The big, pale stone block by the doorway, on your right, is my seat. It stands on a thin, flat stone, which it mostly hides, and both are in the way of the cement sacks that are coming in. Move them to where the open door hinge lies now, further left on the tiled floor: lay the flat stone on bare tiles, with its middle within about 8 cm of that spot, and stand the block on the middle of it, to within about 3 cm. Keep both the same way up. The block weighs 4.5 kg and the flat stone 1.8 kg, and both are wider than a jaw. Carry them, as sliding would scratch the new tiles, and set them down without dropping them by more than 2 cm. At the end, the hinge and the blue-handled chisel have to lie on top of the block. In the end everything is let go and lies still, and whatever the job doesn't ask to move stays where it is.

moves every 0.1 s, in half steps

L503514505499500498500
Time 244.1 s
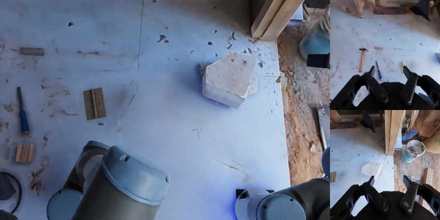C573 R598638325498586550600502500087 L378642331502587549600498500087

L509552518491498494500
L523608535484496489500
L543662548474494486500
L572704553469492485500
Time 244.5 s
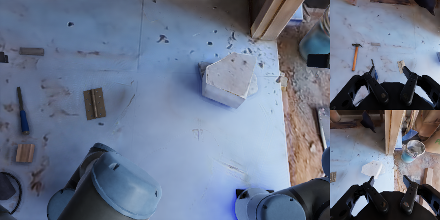C573 R598638325498586550600502500087 L383663337507592539600491503087

L601732547462490486500
L628746529460488493500
L645744504460488500500
L650726477463488505500
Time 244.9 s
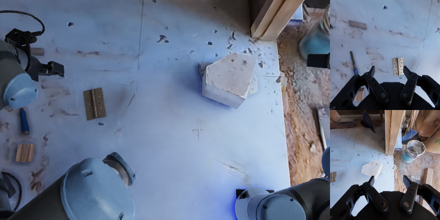C573 R598638325498586550600502500087 L403701342509598519599489512087

L641698457468488509500
L622662443474490512500
L595620444482494512500
L557572459489496509500
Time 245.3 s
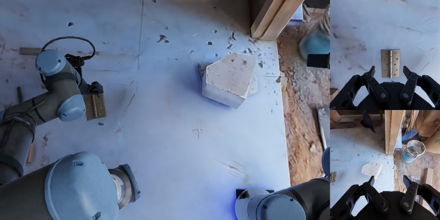C573 R598638325498586550600502500087 L427734332501600501598498519087

L523530480496498505500
L504508495
hold
hold
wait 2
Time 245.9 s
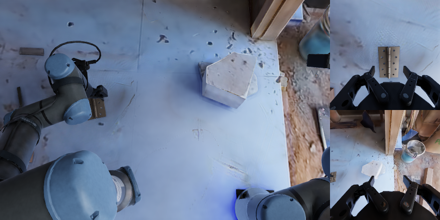C573 R598638325498586550600502500087 L428736331500600500598500520087

L501502502500500500460
L501504502499500498460
L501506502499500498460
L501504502500500500464
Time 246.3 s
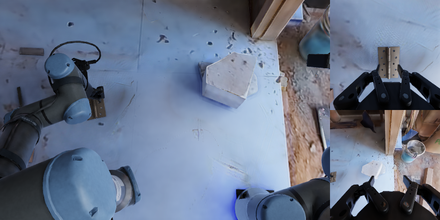C573 R598638325498586550600502500087 L428737331501600500598499520052

L501504502498500501479
L501504502498500501490
L499506503
L501506502
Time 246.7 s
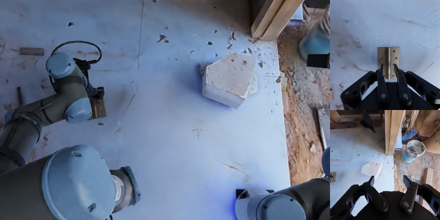C573 R598638325498586550600502500087 L428738331500600499598500520036

L499506503
L501504502
L501506502
L501504502
